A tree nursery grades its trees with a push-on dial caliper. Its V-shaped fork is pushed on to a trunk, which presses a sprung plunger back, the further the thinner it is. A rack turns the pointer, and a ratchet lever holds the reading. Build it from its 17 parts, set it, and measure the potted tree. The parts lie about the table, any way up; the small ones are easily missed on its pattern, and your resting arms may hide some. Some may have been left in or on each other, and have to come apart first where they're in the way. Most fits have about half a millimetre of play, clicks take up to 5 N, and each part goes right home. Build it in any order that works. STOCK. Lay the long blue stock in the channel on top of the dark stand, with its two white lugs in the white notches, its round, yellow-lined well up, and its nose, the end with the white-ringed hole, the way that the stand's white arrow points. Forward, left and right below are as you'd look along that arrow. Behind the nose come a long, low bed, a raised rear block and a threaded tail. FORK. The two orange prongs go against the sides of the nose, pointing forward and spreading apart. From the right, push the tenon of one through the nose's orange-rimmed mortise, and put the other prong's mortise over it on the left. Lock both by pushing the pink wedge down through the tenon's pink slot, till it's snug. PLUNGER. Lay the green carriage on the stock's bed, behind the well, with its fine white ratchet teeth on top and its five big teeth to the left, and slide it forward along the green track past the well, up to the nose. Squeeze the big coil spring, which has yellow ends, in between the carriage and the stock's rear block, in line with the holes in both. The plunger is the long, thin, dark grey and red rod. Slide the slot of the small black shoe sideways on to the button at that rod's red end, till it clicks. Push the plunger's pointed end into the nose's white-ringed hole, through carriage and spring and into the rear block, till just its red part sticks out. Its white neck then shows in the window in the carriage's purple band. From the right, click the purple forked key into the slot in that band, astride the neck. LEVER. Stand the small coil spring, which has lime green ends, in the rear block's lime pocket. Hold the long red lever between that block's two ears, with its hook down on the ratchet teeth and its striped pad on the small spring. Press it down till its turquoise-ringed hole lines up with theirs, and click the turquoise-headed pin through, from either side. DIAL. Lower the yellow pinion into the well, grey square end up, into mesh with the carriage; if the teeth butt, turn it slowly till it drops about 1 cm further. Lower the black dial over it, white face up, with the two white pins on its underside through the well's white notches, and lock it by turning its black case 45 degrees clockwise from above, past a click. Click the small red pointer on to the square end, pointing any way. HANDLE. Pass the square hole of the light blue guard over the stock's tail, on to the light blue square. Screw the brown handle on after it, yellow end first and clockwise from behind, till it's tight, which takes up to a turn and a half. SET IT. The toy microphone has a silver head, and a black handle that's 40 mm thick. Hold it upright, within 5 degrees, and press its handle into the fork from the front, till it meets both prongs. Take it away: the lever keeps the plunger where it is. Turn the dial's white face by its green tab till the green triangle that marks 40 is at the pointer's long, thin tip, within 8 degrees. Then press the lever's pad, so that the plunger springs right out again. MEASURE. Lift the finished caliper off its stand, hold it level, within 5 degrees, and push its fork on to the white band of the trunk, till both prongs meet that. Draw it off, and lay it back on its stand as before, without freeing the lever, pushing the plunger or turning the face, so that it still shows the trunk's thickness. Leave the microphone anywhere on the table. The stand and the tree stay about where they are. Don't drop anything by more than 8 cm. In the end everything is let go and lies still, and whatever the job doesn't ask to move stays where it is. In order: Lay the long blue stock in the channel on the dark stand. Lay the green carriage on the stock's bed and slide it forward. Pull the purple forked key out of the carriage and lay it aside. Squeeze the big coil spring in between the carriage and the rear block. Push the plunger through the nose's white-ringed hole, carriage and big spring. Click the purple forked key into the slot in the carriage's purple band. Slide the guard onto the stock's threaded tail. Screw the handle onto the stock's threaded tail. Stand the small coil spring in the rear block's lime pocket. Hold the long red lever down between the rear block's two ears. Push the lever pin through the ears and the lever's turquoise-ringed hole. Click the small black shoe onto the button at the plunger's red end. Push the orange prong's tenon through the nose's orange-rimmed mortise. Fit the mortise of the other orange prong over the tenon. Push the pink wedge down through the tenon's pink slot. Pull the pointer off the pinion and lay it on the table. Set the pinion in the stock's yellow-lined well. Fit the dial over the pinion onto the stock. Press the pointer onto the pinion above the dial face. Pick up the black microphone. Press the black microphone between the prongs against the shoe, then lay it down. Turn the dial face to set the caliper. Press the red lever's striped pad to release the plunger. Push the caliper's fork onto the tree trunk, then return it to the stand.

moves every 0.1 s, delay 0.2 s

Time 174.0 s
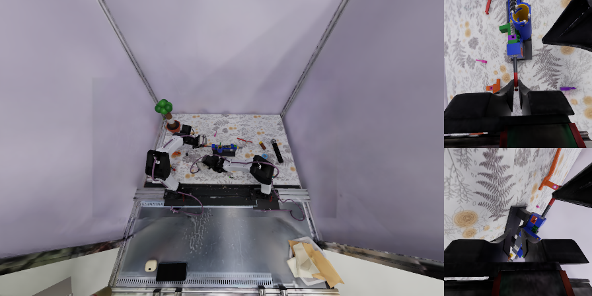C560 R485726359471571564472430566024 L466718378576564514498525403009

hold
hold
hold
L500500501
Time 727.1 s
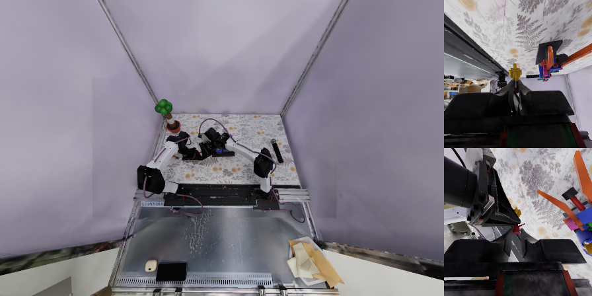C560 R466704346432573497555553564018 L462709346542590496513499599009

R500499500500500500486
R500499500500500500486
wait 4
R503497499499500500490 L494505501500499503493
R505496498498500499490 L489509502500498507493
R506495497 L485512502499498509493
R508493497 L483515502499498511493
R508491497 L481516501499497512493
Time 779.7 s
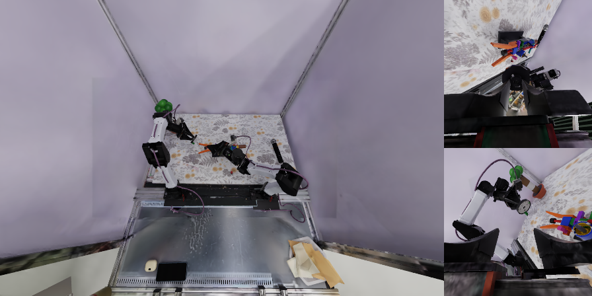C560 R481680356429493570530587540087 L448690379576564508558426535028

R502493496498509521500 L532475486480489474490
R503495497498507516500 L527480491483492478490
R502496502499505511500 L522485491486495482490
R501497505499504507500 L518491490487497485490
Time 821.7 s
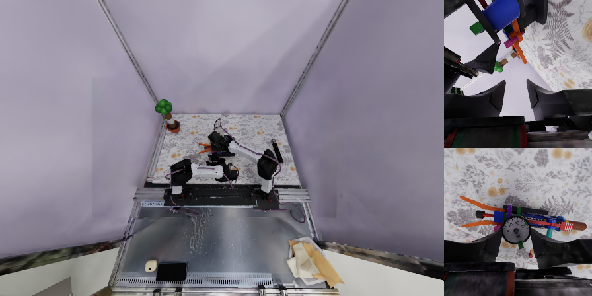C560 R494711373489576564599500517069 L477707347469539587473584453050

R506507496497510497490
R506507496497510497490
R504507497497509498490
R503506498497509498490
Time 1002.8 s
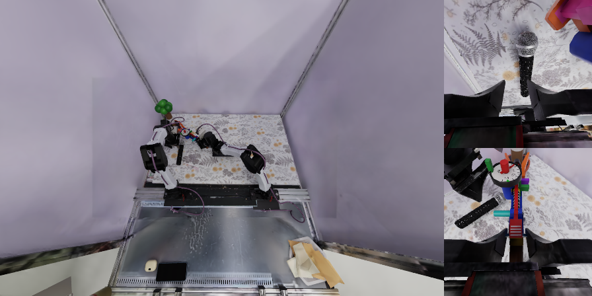C560 R454715387427538557561500579046 L405726381503597525600497499053

R498493504502501503490 L474479531533502499500
R497494503502501503490 L473478532533502499500
R497494503502500503490 L472475533534502500500
R497493503502500503490 L471472534535502500500
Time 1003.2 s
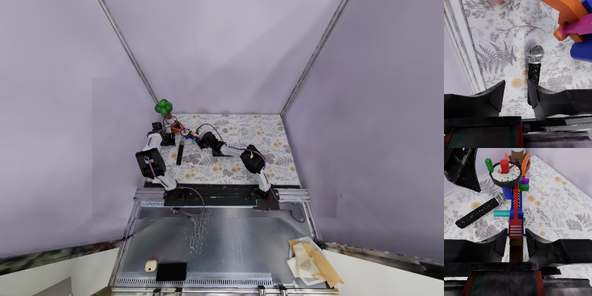C560 R454715387427538557561500579046 L398723386504587548600495500053

R497493503502500503490 L471470533536502501500
R497493503502500503490 L470467532536503501500
R497493503502500503490 L471465532537503502500
R497493503502500503490 L473463530536503502500
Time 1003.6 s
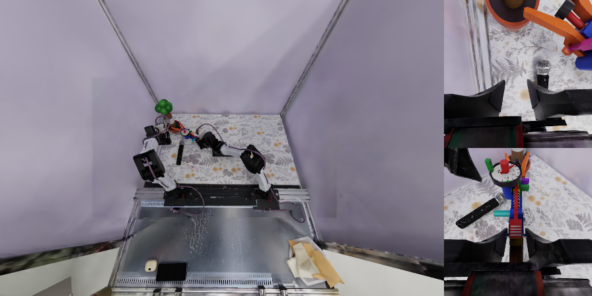C560 R454715387427538557561500579046 L389722392505572569600493500053

R497493503503500503490 L476465527533503502500
R497493503503500503490 L481470523528502502500
R498492503503500503490 L484480518522502500500
R498492503503500503490 L488490511516501499500
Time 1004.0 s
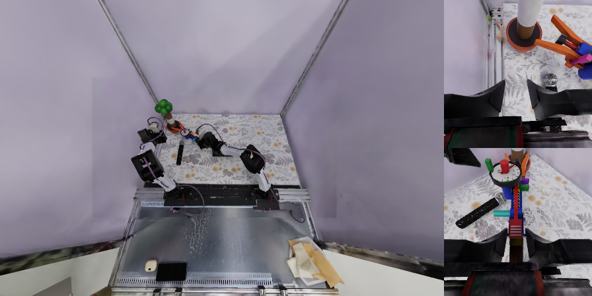C560 R454716387427538557562500579046 L380715399504551586600495498053

R497492503503500503490 L489495507512500498500
R498492503503500503490 L490497503510499498500
R497492503503500503490 L491497503509499498500
R497492503503500503490 L491499502508499498500
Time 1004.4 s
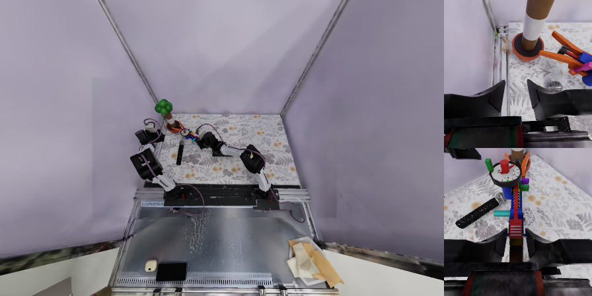C560 R454716387427538557562500579046 L376714403505540592600495497053

R497492502503500503490 L491500501508499498500
R497492503503500503490 L493499500507500498500
R497492503503500503490 L495497499506500498500
R497492503503500503490 L498495499505500499500
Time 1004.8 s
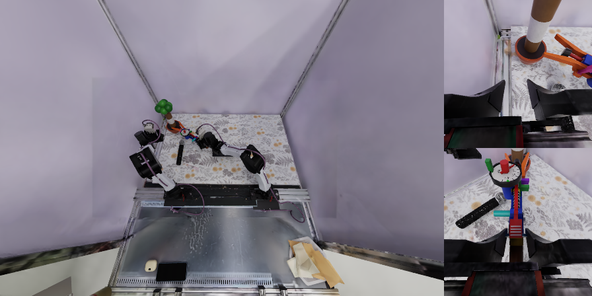C560 R454716387427538557561500579046 L374715404504535593600494498053

R497492502502500503490 L499495499504500499500
R497492503502500503490 L499496499504500499500
R497492502502500503490 L499497498503500499500
R497492502503500503490 L499497498
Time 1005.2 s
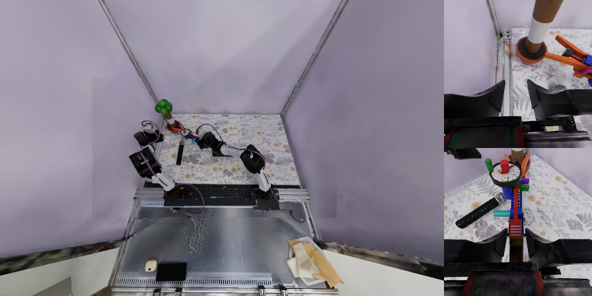C560 R454716387427538557561500579046 L373715404504534594600494498053

R497492502503500503490 L499498499
R497492503502500503490 L500498500
R497492502502500503490
R497492503502500503490
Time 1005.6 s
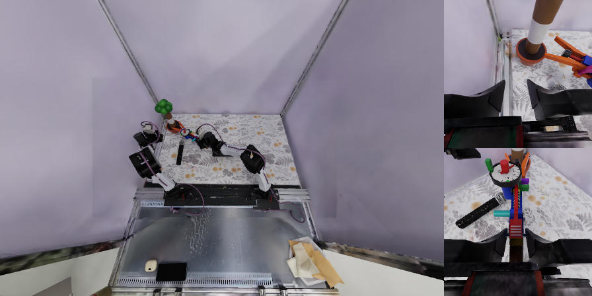C560 R454716387427538557561500579046 L373714404505532595600493498053

R497492502502500503490
R497492502503500503490
R497492502503500503490
R495492506502500503490
R492492510502500504490
R488491514503500505490
R484491515503500505490
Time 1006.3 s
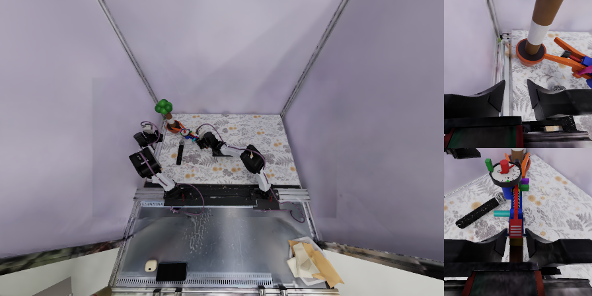C560 R453715387427538557561500579046 L373714404505531595600493498053

R483492516503500505490
R483491516502500505490
R484491516502500504490
R485492516501500503490
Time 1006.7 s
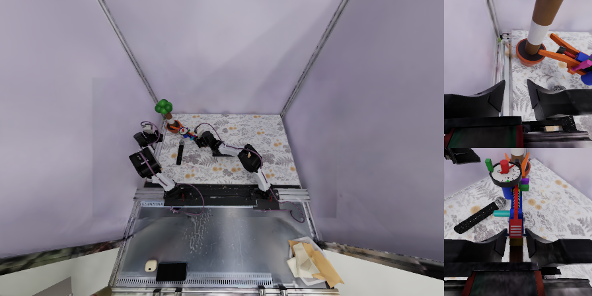C560 R449716390426536557561500579046 L373714404505531595600493498053

R485493515
R485494514
R485496514
R485497513
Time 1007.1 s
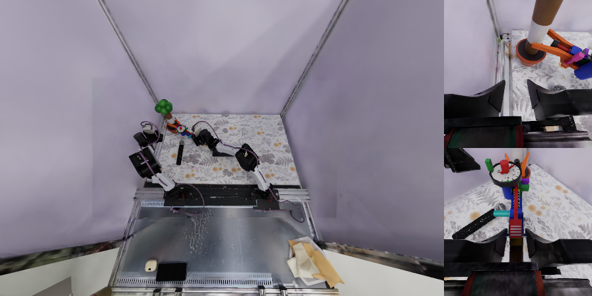C560 R444715394426534558561500579046 L373714404505531595600493498053

R485496513
R485496512
R484494512
R483492513
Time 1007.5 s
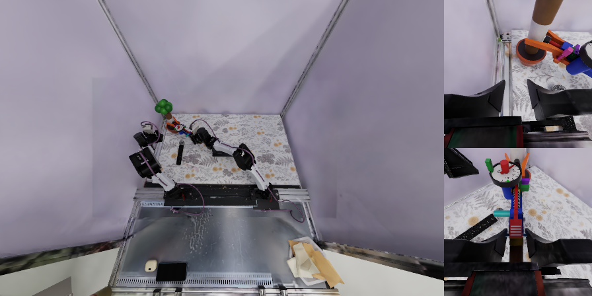C560 R440715398426535558561500579046 L373714404505531595600492498053

R485491512502500504490
R488492509502500504490
R492494505502500504490
R494494504502500504490
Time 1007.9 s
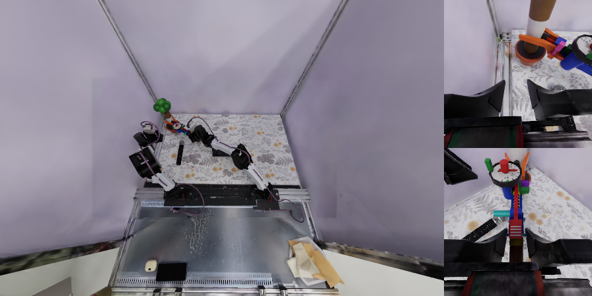C560 R436714401426535557561501579046 L373714404505531595600492498053

R493492505503499505490
R493490505503499506490
R497489502504499506490
R502487500504500507490
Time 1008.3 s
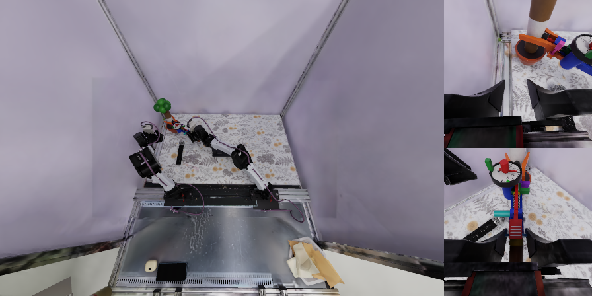C560 R436714401426536557562500579046 L373714404505531595600492498053

R508489495504500507490
R515487490504500506490
R521483485503500505490
R522479484503500505490
R517470488504500506490
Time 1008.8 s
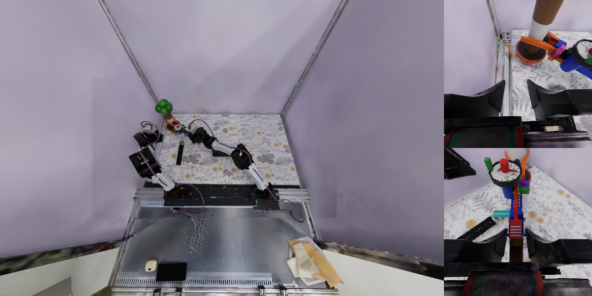C560 R438718400426535558562500579046 L373714404505531595600492498053

R512457492506500509490
R510452494506500509490
R511456494506500509490
R510459495505500508490
